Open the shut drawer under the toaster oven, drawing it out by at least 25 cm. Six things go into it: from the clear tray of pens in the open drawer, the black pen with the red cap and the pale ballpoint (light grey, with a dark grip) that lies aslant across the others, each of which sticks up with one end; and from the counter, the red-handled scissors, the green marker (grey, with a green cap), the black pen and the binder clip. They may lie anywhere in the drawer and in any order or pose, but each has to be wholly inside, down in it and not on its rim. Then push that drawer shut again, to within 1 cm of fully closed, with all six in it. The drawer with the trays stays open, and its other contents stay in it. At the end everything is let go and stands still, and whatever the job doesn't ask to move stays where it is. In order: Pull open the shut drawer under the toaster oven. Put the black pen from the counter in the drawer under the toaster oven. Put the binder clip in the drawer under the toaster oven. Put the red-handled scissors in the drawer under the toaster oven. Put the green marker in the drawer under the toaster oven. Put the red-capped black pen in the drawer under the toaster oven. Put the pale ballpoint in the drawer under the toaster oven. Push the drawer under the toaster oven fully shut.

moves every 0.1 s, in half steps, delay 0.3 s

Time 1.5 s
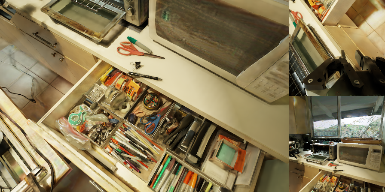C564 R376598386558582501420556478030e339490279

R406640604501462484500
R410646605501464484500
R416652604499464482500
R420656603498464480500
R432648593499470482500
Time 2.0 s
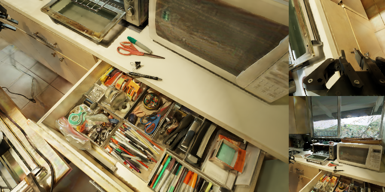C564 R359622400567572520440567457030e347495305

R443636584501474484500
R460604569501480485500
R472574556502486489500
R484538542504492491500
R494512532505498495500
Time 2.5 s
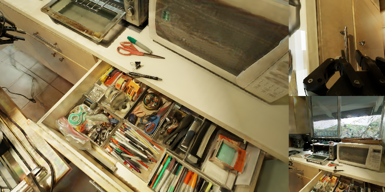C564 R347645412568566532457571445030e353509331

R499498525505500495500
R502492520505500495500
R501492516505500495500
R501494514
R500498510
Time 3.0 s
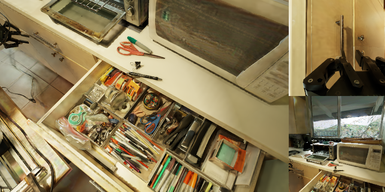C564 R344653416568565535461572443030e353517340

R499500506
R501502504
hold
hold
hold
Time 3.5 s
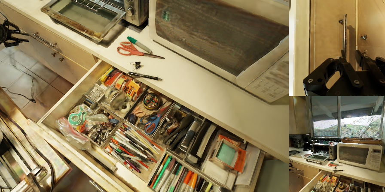C564 R344652418569562536463574444030e352518340

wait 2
R513510506
R525520513
R548542525
R564560534
R559564533
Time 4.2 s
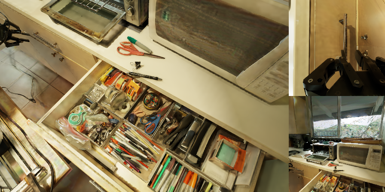C564 R346653419570562537463575444030e352519341

R548560527497500507500
R530546521498500509500
R518534517498500509500
R506522511498500509500
R502514508497498507500
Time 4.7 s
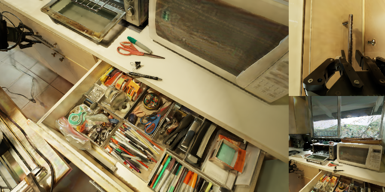C564 R356661423571560537465576445030e355524345

R497510505497498507500
R498508502497498507500
R498508500497498507500
R498508500497498507500
R500506500
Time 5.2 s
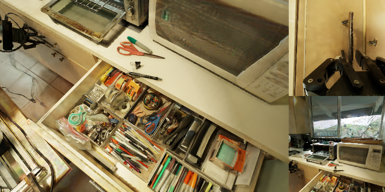C564 R358663425571560537464575445030e356527346

hold
hold
hold
hold
R496498499
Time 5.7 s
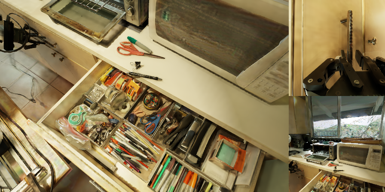C564 R358664425569563536462574444030e357527346

hold
hold
hold
hold
hold
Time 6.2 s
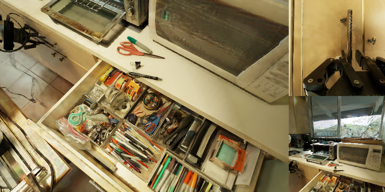C564 R357664425569563537463574444030e357527346

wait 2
R502498498500502500470
R502498498500502500470
R502498498500502500474
R502498498500500500483
R501500496500500500487
R501500496500500500487
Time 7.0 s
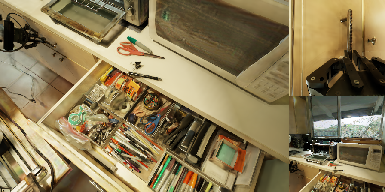C564 R357664425569563537463574444013e357526346

R501500496500500500487
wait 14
R493500483
R484500471
R464500442
R447500417
R429500387
R415500366
R406500353
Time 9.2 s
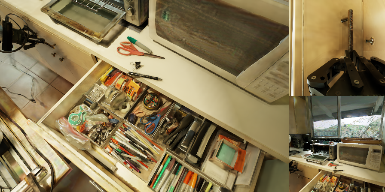C564 R356664423568563537463574444013e356525345

R403500348
R403500350
R407500355
R412500360
R415500366
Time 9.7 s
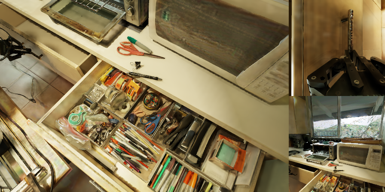C564 R340664399568563537463574444013e349521342

R417500369
R417500369
R424500380
R430498391
R447498417
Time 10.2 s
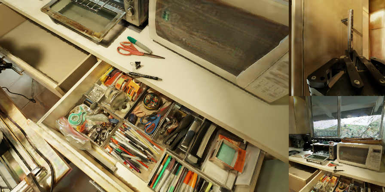C564 R325664377568563538463574443013e340519340

R461498438501506496490
R481498467501506496490
R493498487501506494490
R502498498501506494490
R504498501501506494490
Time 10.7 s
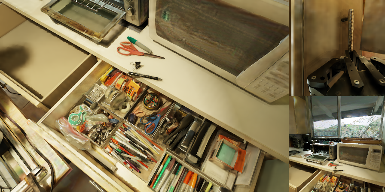C564 R313664359567564538462573443013e332519339

R504498501501506494490
R504498501501506494490
R504498501501506494490
R504498501501506494490
R504498501501506494519
R504498501501506494519
R491486496501506494519
R473480487500506498510
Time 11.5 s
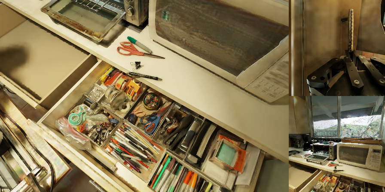C564 R313664358567564538462573443013e331519339

R453450481500510498500
R437414480503514495500
R445364499508526488500
R457326519513536483500
R492316540517548484500
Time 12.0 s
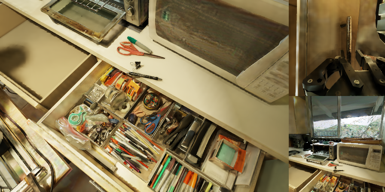C564 R313660354570562535462574444032e331517337

R523318555520554488500
R566350567529554502500
R600378576536554515500
R630410581539552521500
R646432580541548525500
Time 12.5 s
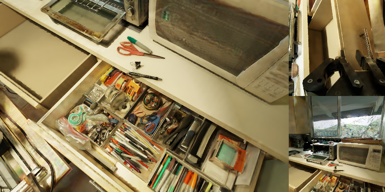C564 R315630357584551518456583466032e332504322

R654444570544546526500
R655448562546544526500
R654450549550544525500
R654450539552544525500
R654454525547546532500
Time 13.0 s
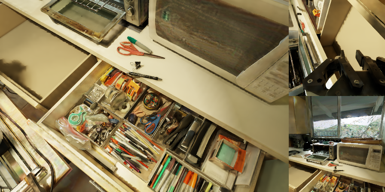C564 R345620370581559503441581503032e340493303

R656456515542548537500
R657460500535548544500
R657460492532544547500
R655464478530542547500
R653466470529540545500
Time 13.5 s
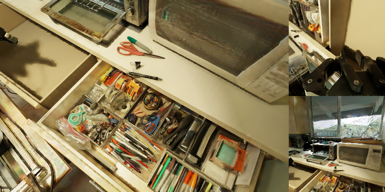C564 R378615371568573493436564543032e342489286

R652470462527538546500
R653472460527538544500
R657472459527538544500
R664472462526538542500
R674472470526540542500
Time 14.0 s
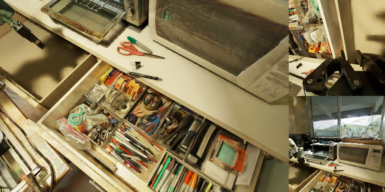C564 R409613360539591488440535571032e345489276

R681476477524540540500
R692482483519540537500
R698488482515542534500
R705492487509546523500
R708494488502552512500
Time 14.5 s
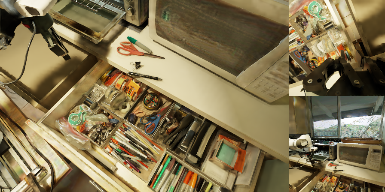C564 R437610346510600498459506591032e354489277

R710496492497554507500
R711498494496556503500
R709500498494558503500
R709502498494556503500
R680518506496548501500
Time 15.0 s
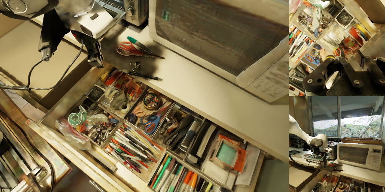C564 R470609337501600503493497600032e371493290

R653534513496540501500
R606542520496526501500
R572540527496512501500
R547522530
R534504530
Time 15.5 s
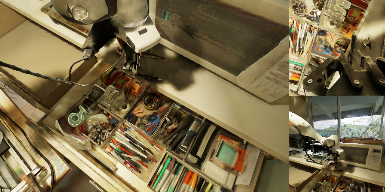C564 R497614332500600502524498597032e388502301

R530492529
R528486527
R525488526
R523490524
R520490520
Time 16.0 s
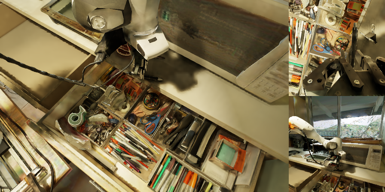C564 R500618333500600500526500597032e393507304

R513492516
R508494511
R501496504
hold
R496498499
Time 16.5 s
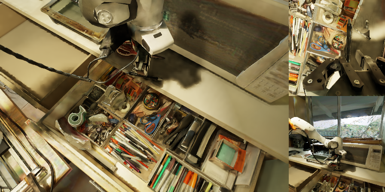C564 R503617336500600500526500597032e394509306

R496498499
R496498499
R496498499
R496498499
R495498497
R495498497
R495498497
R495498497
R495498497
R495498497
R496498499
R496498499
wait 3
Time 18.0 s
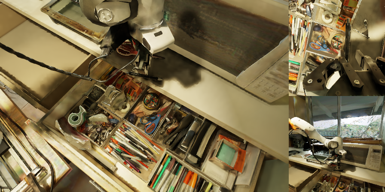C564 R503617336500600500526500597032e394509306

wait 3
R502516502
R503528504500496500500
R503536504
R507540505
R511542506
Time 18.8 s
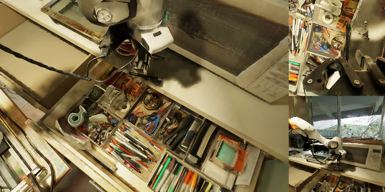C564 R502617336499600500526500597032e394509306

R514544508
R514542508
R514540508
R516534507
R516530507
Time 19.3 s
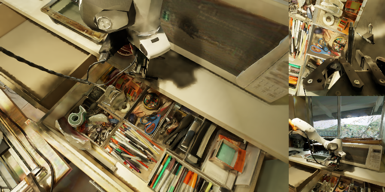C564 R501622335499600499526501597032e395509306

R516522507
R516518507
R514516508
R514514508
R514514508
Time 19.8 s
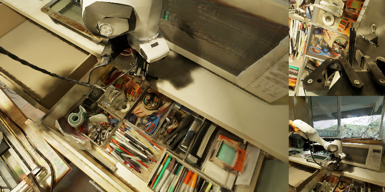C564 R501625335499600499526501597032e396511307

R514514508
R513512504
R511510502
R510504500
R508498500
R506496501
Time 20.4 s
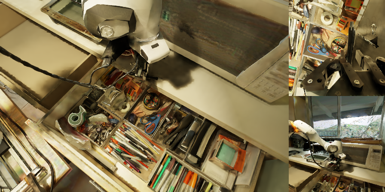C564 R502627336500600500524500597032e396511308

R505496503
hold
hold
hold
hold
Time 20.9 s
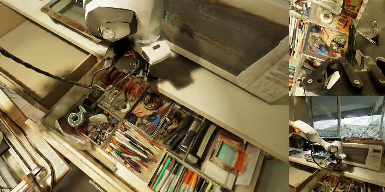C564 R503627336501600501524499597032e397512307

hold
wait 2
R498498498500500502468
R498498498500500502468
R500498498500500500472
R500500498500500500481
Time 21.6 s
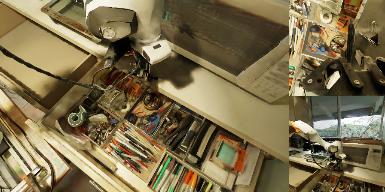C564 R503627336500600501524499597028e397512308

R500500498500500500488
R500500498500500500489
R500500498500500500489
hold
R498482500
R498464500
R488428502
R476394501
R434390505496504501490
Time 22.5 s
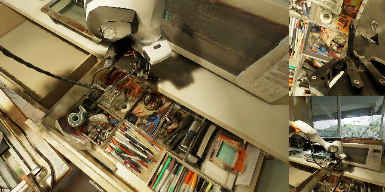C564 R503627336500600501524499597011e397511307

R394398508492508502490
R345434518490512502490
R307470521489514504490
R284496522489514504490
R276506519491514504490
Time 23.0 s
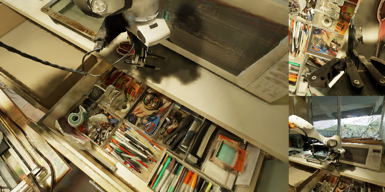C564 R495610340498600500526500597011e388504303

R278512521492514502490
R283512524494514501490
R289518527494514499490
R294520528494514499490
R298526531493514497490
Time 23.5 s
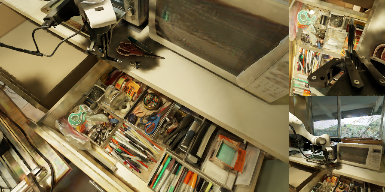C564 R458611347491599493533510594011e372494295

R303530532495512497490
R309542533495514497490
R313550532495514497490
R329578531496514499490
R343604531496516501490
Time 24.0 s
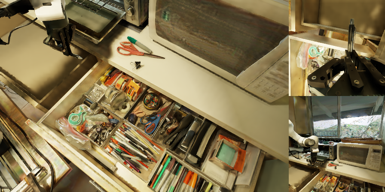C564 R422615356487598487539517590011e361490289

R378640522498512498490
R409668516500510498490
R448692506500506498490
R471704499
R489700498
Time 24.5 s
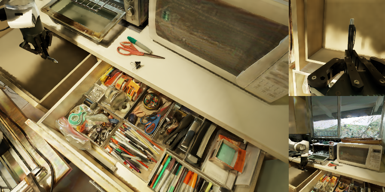C564 R394633363486598485544520587011e360492296

R496692499
R498658502
R502626508
R504586511
R504558511
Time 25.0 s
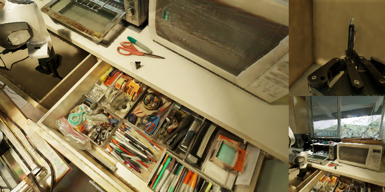C564 R390668361485598484547521586011e370503318

R504532509
R503514506
R503504504
hold
hold
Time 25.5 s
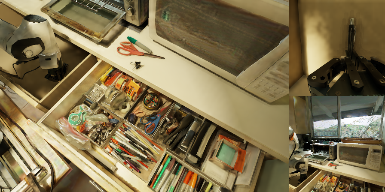C564 R390679362485598483546522586011e375512329

hold
hold
R499500496
R497500494
R497500493500500500540
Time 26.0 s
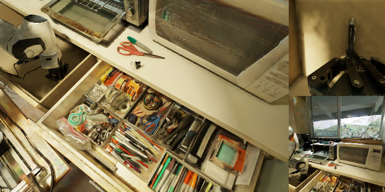C564 R391680363486598485546520586011e375513330

R497500494500500500540
R500480498500500500540
R500460500500500500536
R500416500500500500527
R500376498500500500518
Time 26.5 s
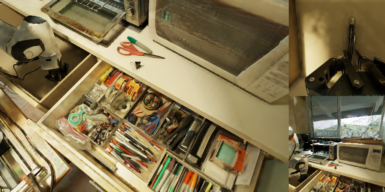C564 R391680363486598485546520586031e374512328

R497332493498500500509
R496302489
R503286483
R506282476
R534294467499496496500
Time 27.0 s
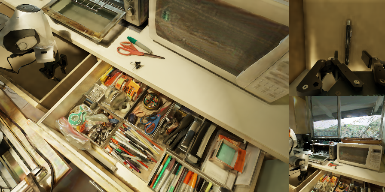C564 R392663365485598486546519587058e369503317

R559310458499492496500
R599346444503478495500
R631374440505464495500
R659410436505458495500
R671434438505458495500
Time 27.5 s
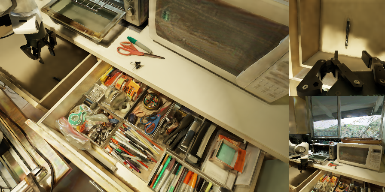C564 R400628362487598488541517590058e359491293

R677452445503458495500
R680460451501456496500
R686466460501456496500
R691472467501456496500
R695476474501454496500
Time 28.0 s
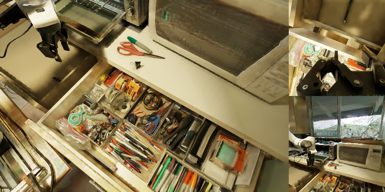C564 R430615351493600494517507598058e360490285

R697480484502454498500
R695486495502454498500
R694490503502454498500
R669508508500460500500
R643524513500466500500
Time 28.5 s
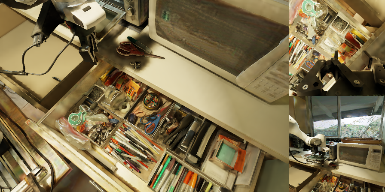C564 R464609345499600499488501599058e370493292

R596536514498478502500
R560540515496488503500
R531526514496494503500
R519508515
R515496513
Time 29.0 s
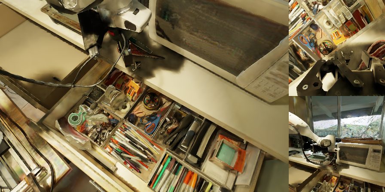C564 R487614344501600502469498595058e383500302

R512490510
R512490508
R510492508
R507494507
R503498504
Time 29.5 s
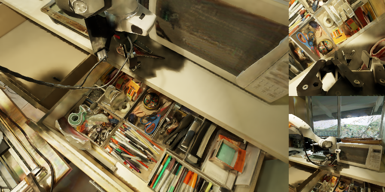C564 R488616345500600501468499595058e386502304

hold
hold
hold
hold
hold
